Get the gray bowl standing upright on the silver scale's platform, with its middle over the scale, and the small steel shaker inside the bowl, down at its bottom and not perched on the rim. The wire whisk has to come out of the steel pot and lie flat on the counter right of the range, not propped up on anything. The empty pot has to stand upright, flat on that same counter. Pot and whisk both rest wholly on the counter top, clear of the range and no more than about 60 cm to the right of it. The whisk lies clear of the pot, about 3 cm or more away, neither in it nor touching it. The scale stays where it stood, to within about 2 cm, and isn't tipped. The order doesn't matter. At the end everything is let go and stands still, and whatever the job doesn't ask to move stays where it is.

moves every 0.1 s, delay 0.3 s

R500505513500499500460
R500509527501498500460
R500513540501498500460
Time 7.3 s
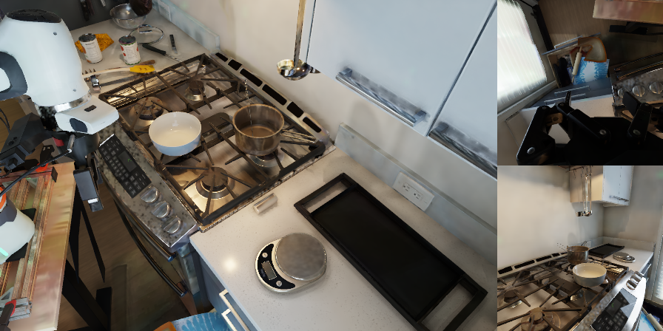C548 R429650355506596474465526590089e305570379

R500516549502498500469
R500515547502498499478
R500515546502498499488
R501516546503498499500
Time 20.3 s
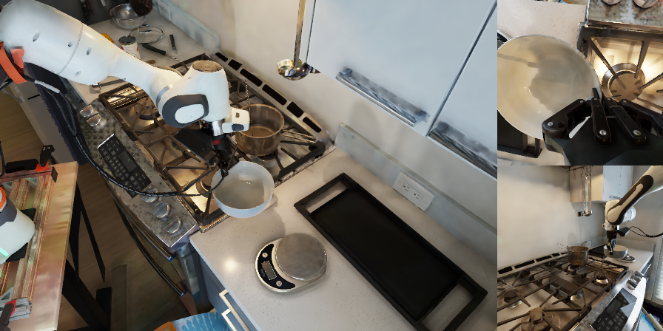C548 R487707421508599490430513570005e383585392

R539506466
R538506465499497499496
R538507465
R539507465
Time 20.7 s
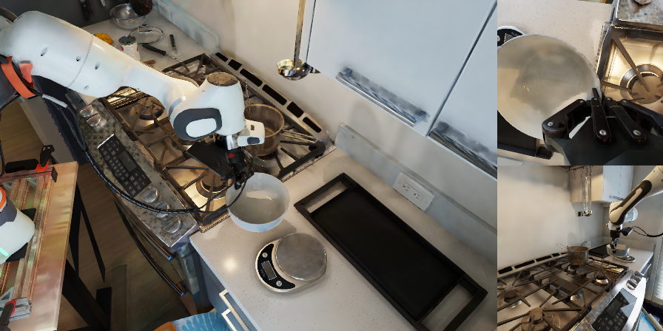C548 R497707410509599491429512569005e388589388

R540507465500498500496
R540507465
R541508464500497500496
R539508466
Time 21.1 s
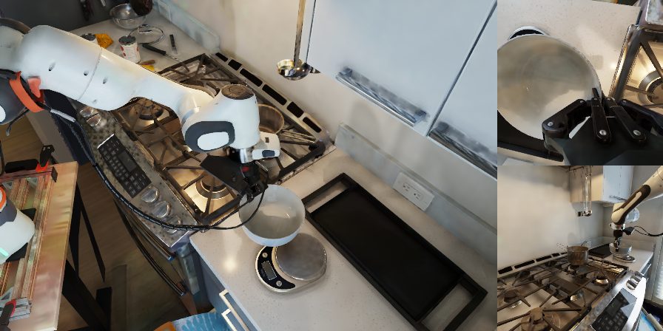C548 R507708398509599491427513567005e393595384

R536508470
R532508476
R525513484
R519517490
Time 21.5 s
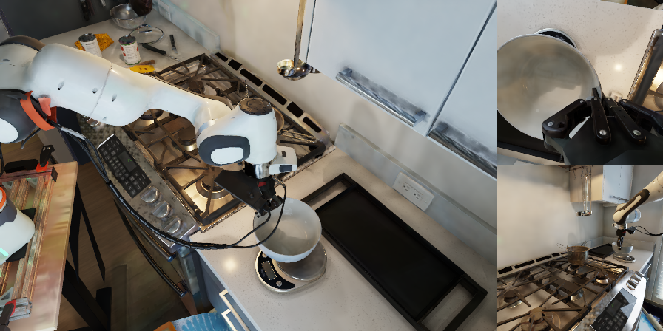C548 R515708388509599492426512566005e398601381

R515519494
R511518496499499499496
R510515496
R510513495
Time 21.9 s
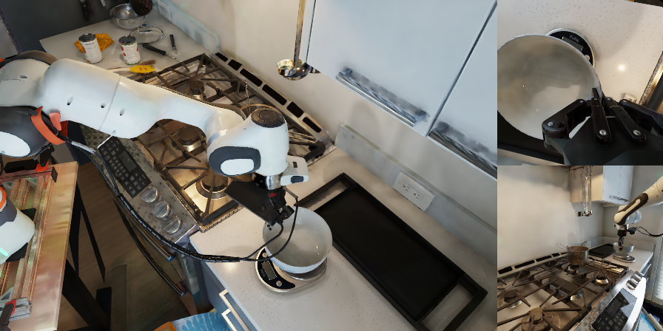C548 R521711383508599493426511566005e402607379

R510512495
R509511495
R508510496
R508509497
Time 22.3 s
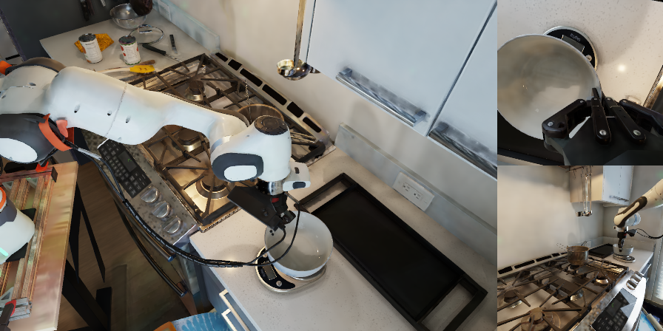C548 R522715382508599493425511566005e404610379

R508507498498499498496
R508505498498499498496
R508504498498499498496
R507504498498499498496
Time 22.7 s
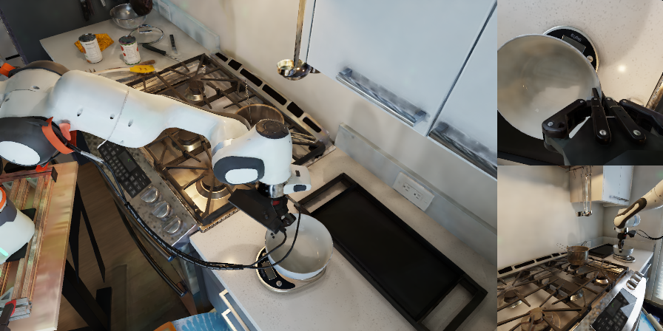C548 R522717382507599493425510566005e404612379

R506504498498499498496
R506504498498499498496
R505503499
R504502500
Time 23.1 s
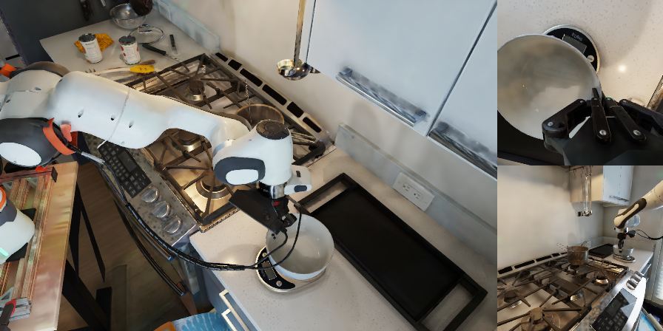C548 R523717382508599493425511565005e405612379

R502501500
hold
hold
hold
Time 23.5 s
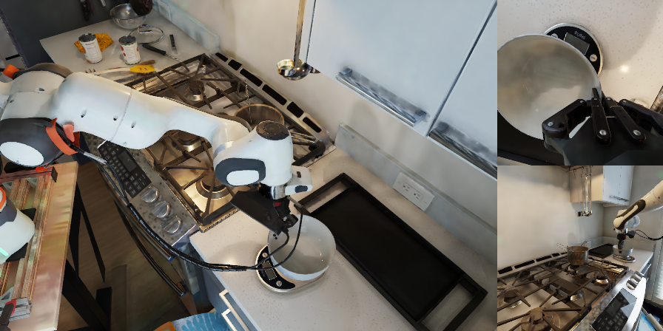C548 R524718382509599492425512565005e405613380

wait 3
R499499499500500500528
R499499499500500500528
R499499499500500500525
R498500499500500500516
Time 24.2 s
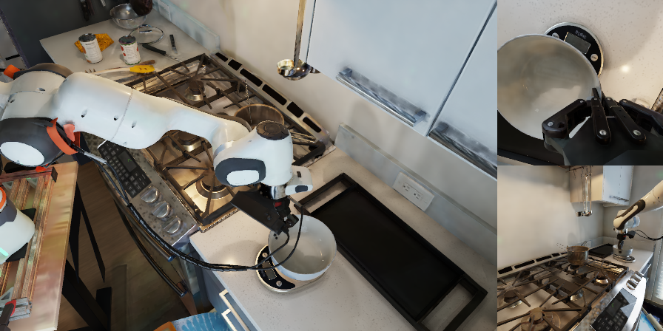C548 R524718382510599491425513565006e405613380

R498500499500500500507
R498500500
R498500500
R498500500
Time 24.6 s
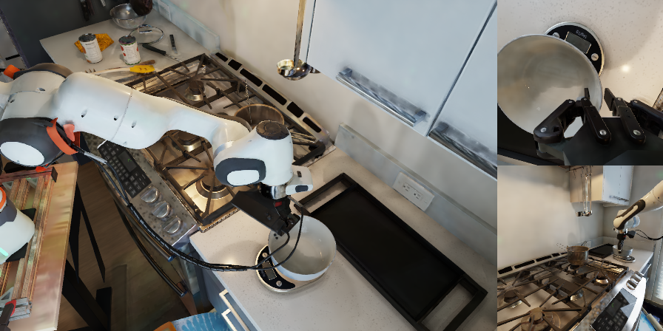C548 R525718382510599492425513565033e405613380

R498500501
R498500501
R498500501
R498500501
R496485502
R495470504
R490459515506501500526
R483452527511501500526
R476465538518501500524
R472481544523501500514
R472502544525500500505
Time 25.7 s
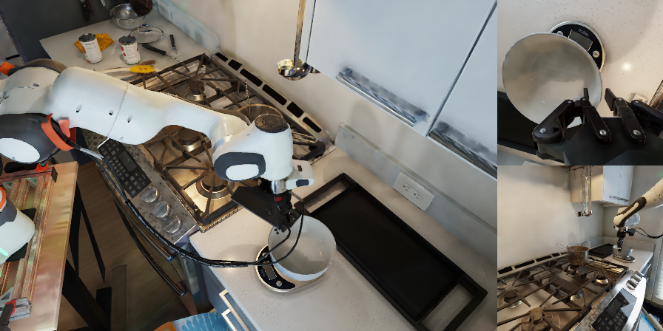C548 R525711383512599493425514565040e403610379

R475516539524501499500
R481518528519501499500
R485518522516501499500
R489514519514501499500
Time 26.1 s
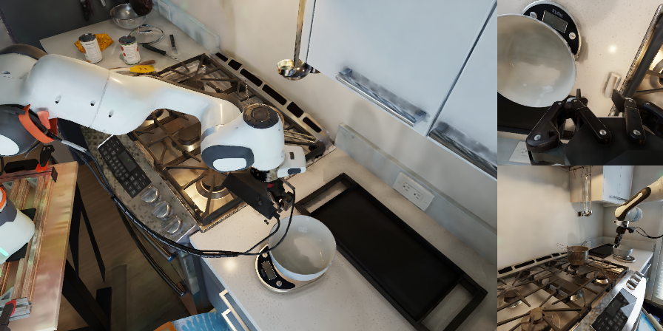C548 R520705395513598513426501567058e399602376

R492512518513500498500
R495511516512500498500
R497510514511501499500
R500507510508501499500
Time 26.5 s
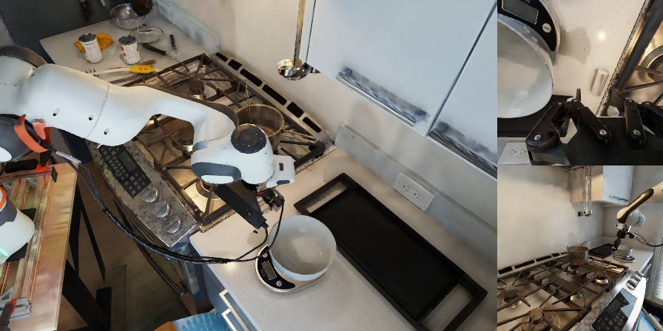C548 R515712402514595528426491567058e397601372

R502507509508501499500
R503507509508501499500
R503508510508501499500
R503509509508501499500
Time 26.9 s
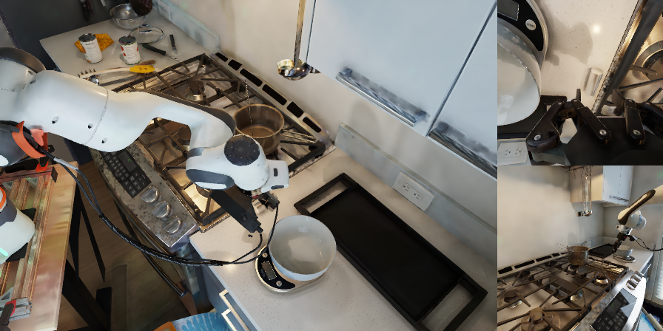C548 R513714404515593533426488566058e397601370

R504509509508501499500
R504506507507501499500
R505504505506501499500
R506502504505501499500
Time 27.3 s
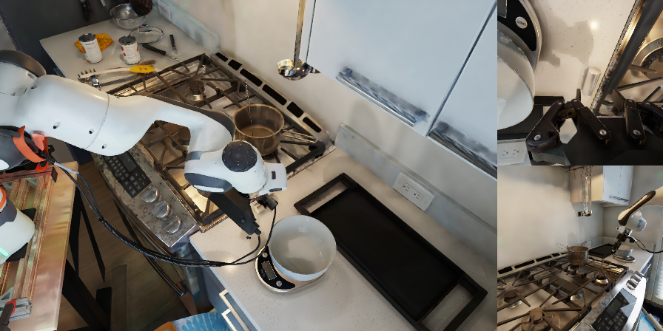C548 R512716406515592537426485566058e397602368

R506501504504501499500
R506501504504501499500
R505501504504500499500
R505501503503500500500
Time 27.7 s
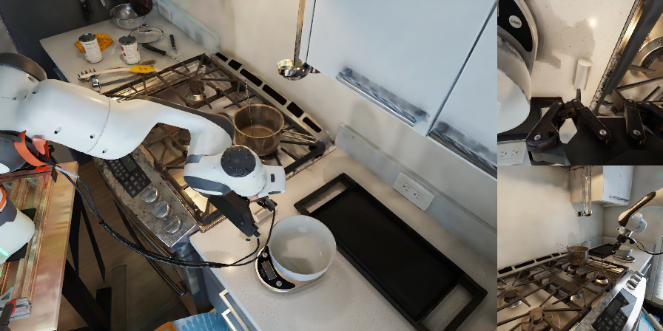C548 R512717407515591539426484565058e398603367

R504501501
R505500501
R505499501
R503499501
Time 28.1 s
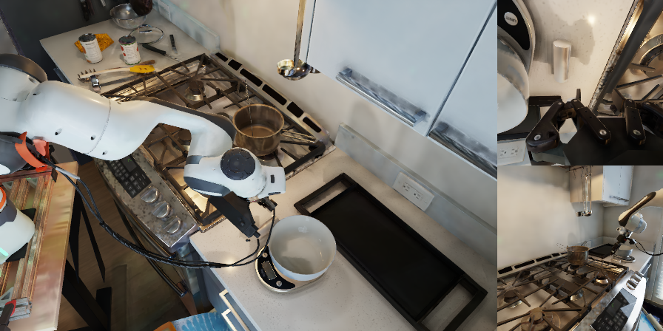C548 R512717408516590541426483565058e398603367

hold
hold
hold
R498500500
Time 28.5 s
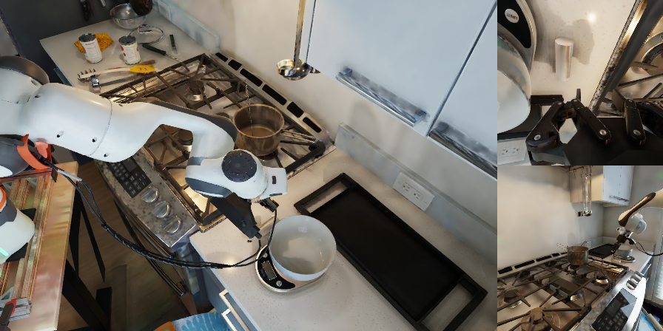C548 R514717408516589542426483565058e398604367

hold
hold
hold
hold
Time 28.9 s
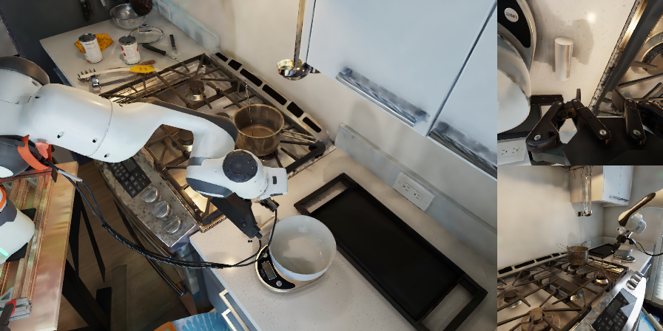C548 R514717408516589542426482565058e399604367

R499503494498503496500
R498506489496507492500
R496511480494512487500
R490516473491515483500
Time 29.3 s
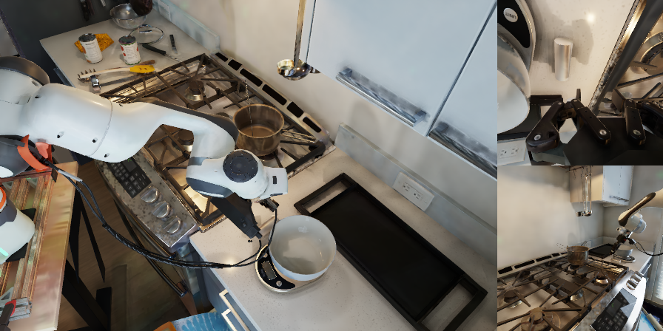C548 R513717408516589542426482565058e399604367

R484516467490517482500
R480514463489518481500
R483516465489518482500
R488520468489517483500
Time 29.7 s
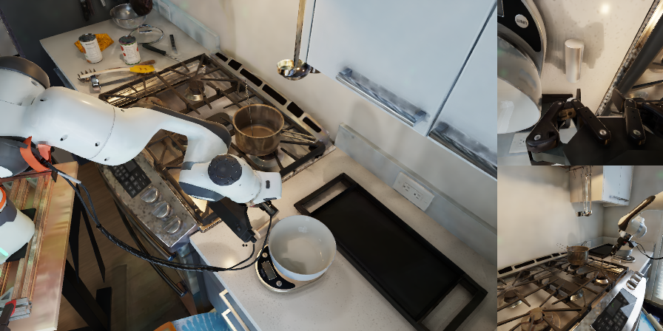C548 R517721404532587537432494573058e398604367

R497523479492512489500
R506526492495507493500
R509520499498504496500
R512512500499504497500
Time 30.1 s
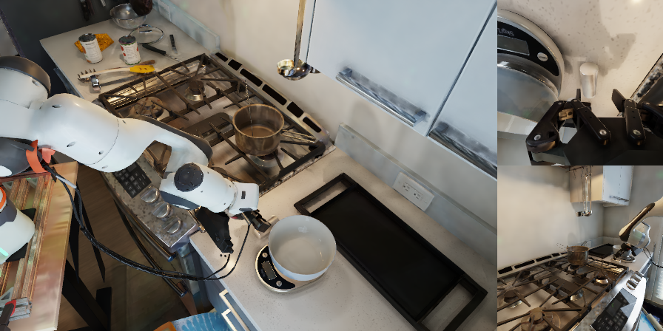C548 R515728395552583522445512583058e399605367

R513507499499503497500
R512504498499503497500
R509502498500503498500
R506501498500503498500
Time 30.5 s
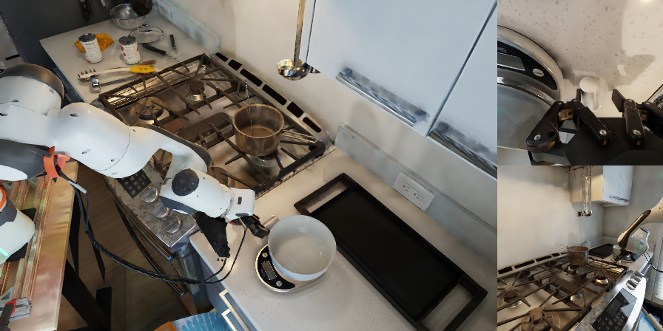C548 R516735395554582518448516584058e402610369

R504500498500503498500
R503499498500503498500
R502499499500503498500
R502499499500503498500
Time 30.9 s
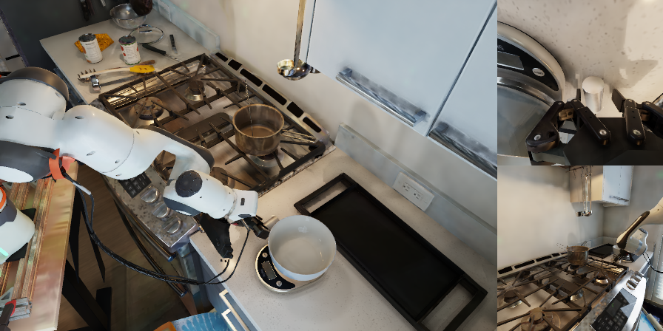C548 R518736395555582518448516584058e403612370

R501500499499502499460
R501500499499501499460
R500500499499501500460
R499501499500500500460
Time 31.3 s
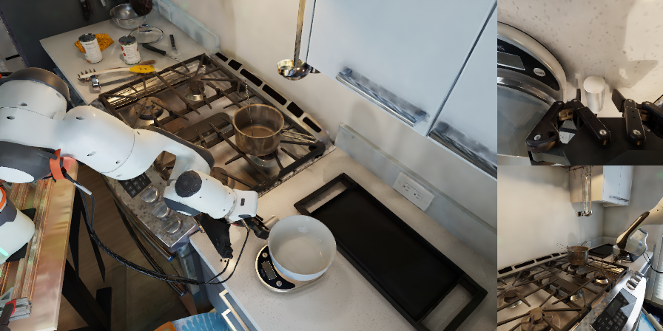C548 R518735394556581517450517585057e403612370

R498501498500500501464
R498501498500500501469
R498501498500499501469
R498501498500499501469
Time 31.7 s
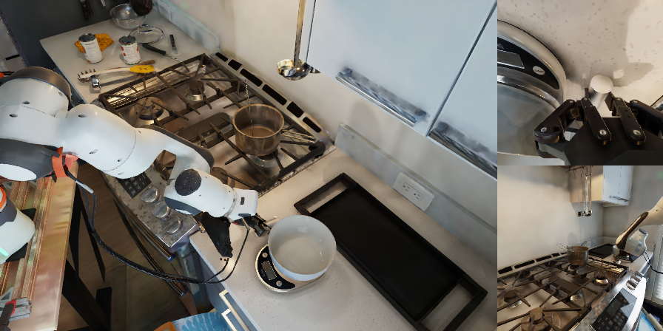C548 R519735395557581516451517585032e404612371

R498501499
R498501499
R498501499
R498501499
R490488497
R481476495
R473453494
R468431496
R472414500
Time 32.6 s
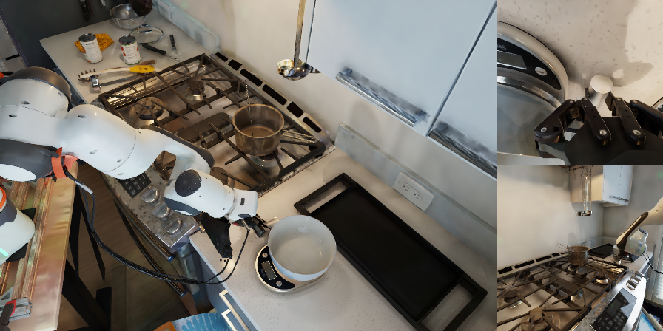C548 R518735393557581516451517586032e402610370

R476430504
R479429506
R482445507
R485454507
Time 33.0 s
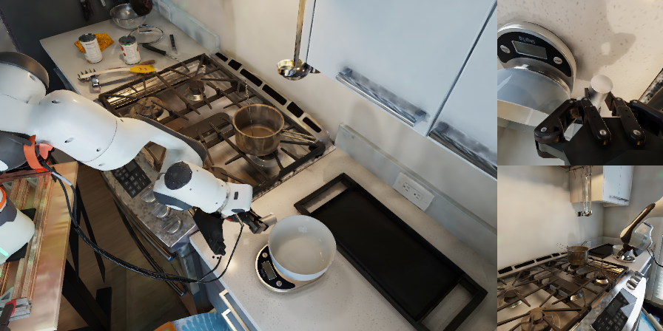C548 R515721390557581516451517585032e396601369

R488468507
R490479506
R492487507
R493491507
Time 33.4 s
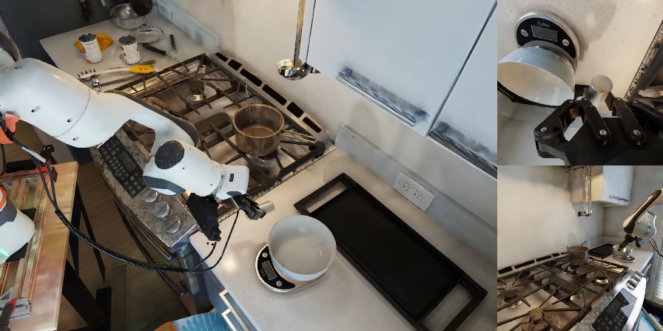C548 R512707390556581516450518585032e388591371

R495491507
R496490506
R497490505
R497491504
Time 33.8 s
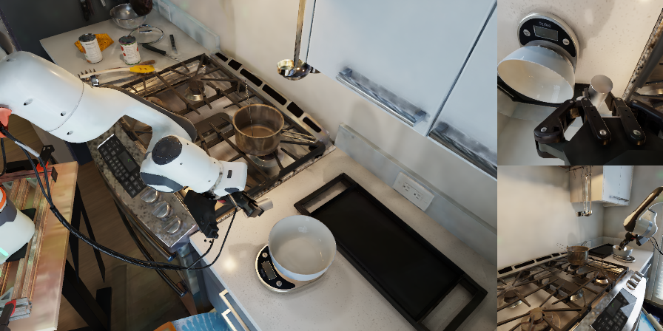C548 R511705390556582516450517585032e386588371

R498495502
R498498500
hold
R501502499
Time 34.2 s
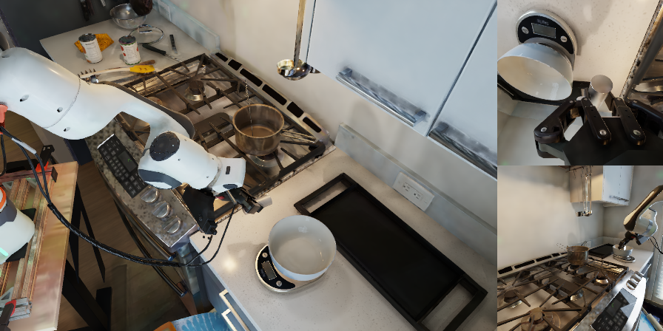C548 R510702392556581517450517585032e385587371

R502502499
R502501500
R502501500
R502501500
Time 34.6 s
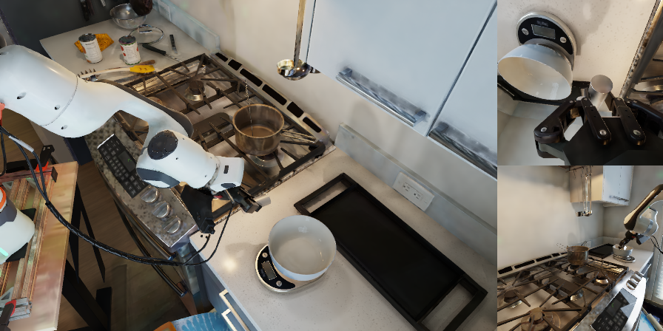C548 R509702392556581517450517585032e384587372

R502501500
R502501500
R502501500
R513496492501500501490
R524491483502500502490
R534488474503500504490
R542489468504500505490
R546492466504500505490
R547501466504499505490
R548510467504499505490
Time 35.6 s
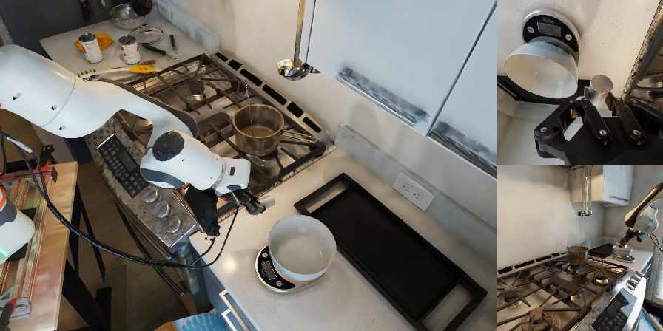C548 R513699388554582518451514586032e385587370

R548516468503498505490
R546526469503498505490
R544534471502498505490
R542538473502498504490
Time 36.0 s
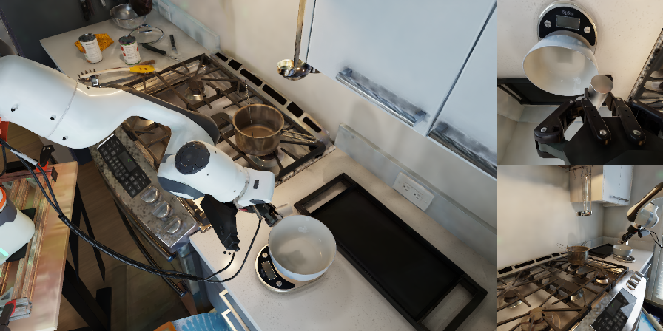C548 R525696378550584523451505587032e390594366

R534544478500498503490
R527545484
R520543490
R515537494498498501490
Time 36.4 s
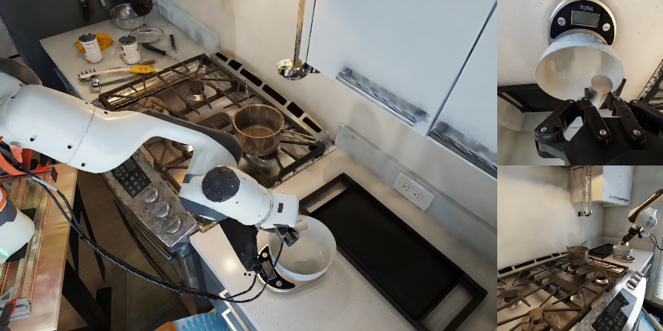C548 R533703371546585526451500587032e396603362

R512525496497498501490
R510520496497499501490
R508517496496499500490
R506517496496498501490
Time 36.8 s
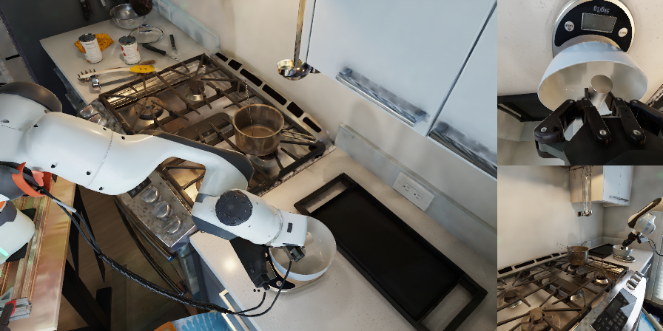C548 R538714369545585528451497587032e401613360

R505518495496498501490
R505519495496498500490
R504519495496499500490
R504519495496499500490
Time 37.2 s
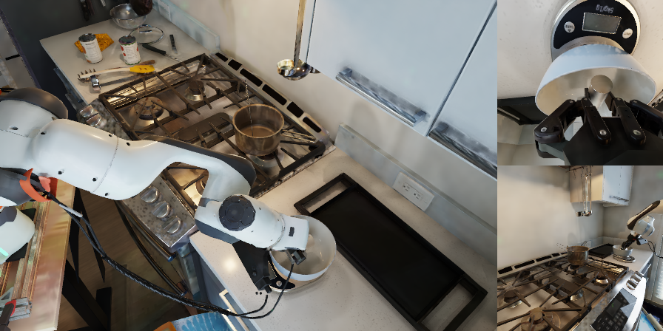C548 R538717369545585528451497587032e403616360

R505515495496499500490
R506512495496499500490
R506510495495499499490
R506509495495499499490
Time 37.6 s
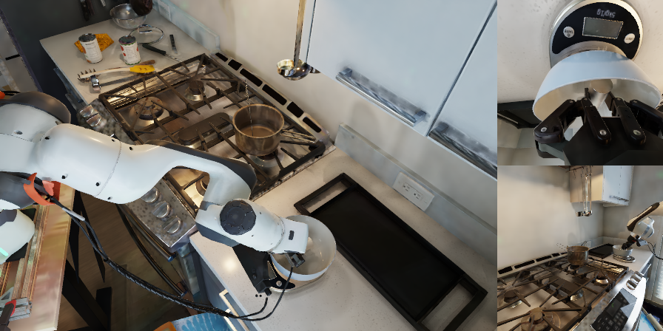C548 R538720369544585529451496587031e403617359

R505508495495499499490
R505508495495499500490
R504508496496499500490
R504506497
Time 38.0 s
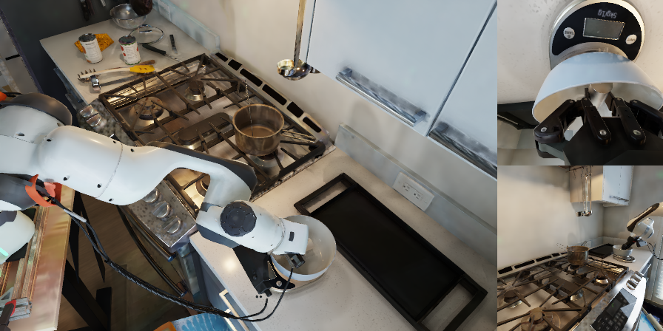C548 R539721369544585528451497587031e404619360

R503503499
hold
hold
R499498499
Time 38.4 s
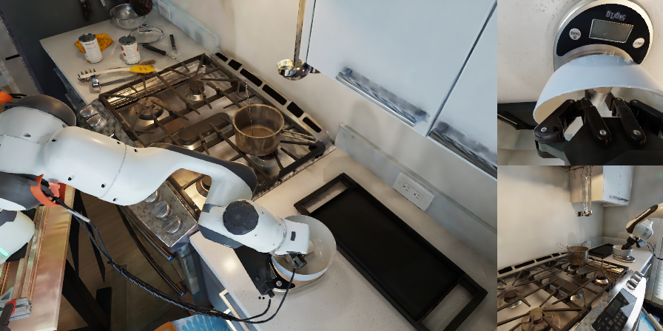C548 R539723368544586526449500586031e405620360

R498499500
R498499500
R498499500
R498499500
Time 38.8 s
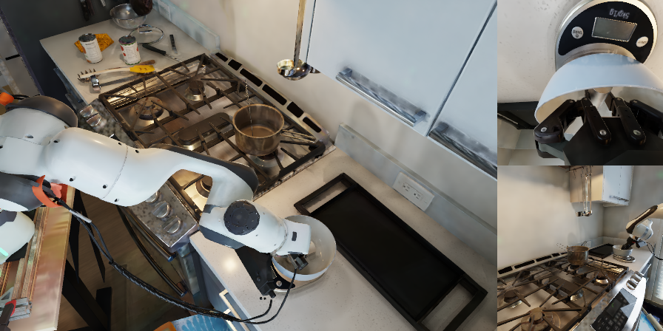C548 R540723368544586525449501586031e405621361

R498499500
R498500500
R498499500
R498499500501500500515
R498500500501500500515
R498500500501500500515
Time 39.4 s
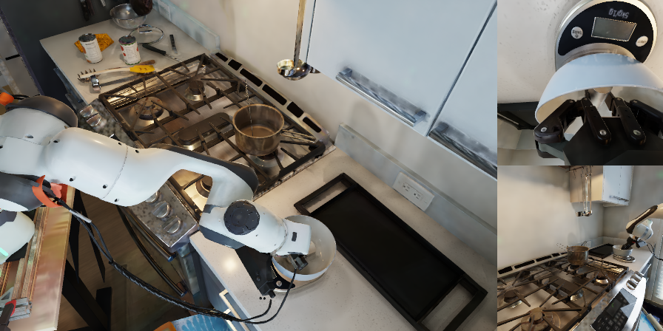C548 R540723368544586525450500587031e405621361

R498500501501500500508
R498500502
R498500503
R498500503
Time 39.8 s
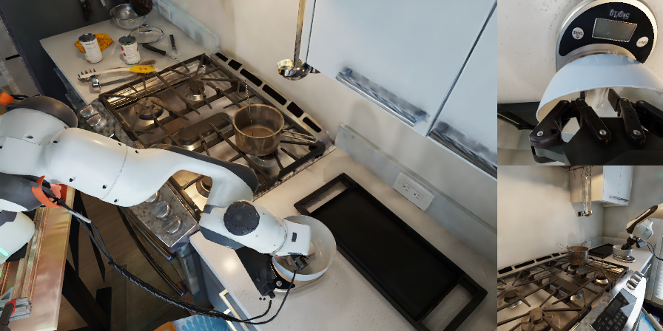C548 R540723367545586525450500587047e405621360

R498500502
R498500501
hold
hold
R493486497
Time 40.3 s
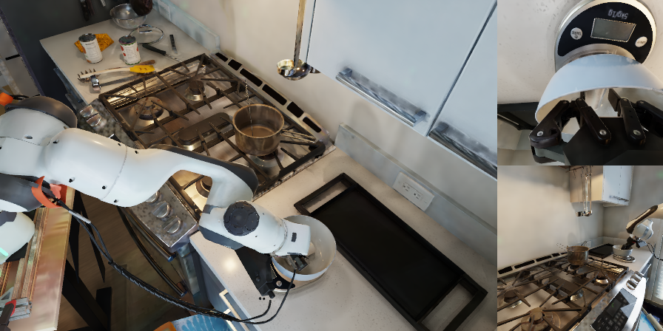C548 R540723368544586526450500587047e405621360

R486473493
R479455503499496498490
R472443514499493496490
R470441534500489494493
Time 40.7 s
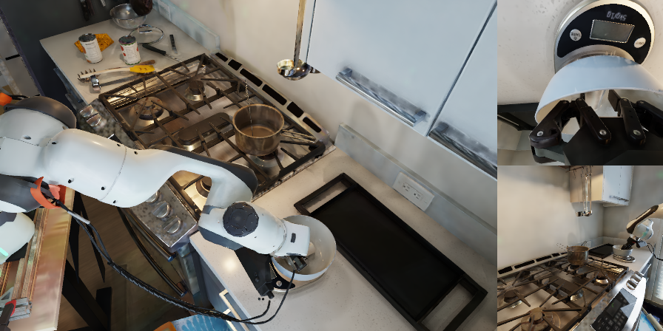C548 R539722368544586526450499587047e404619360

R469446548500486493500
R471458550500486493500
R474469547499488493500
R477476540499489494500
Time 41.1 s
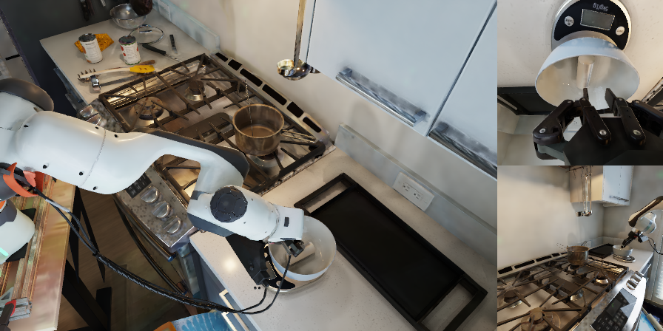C548 R535707372547583530445501583036e398608358

R480480537499490494500
R482480536500490493500
R484480536500490493500
R485482538500490493500
